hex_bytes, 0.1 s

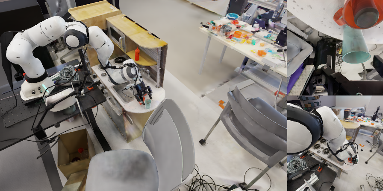R 25 1049 948, 41 81 -42, 71 0 71, 76. Camera 1118, 0 72 69, 100 0 0

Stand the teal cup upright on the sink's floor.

81E7E37EB80080080022B
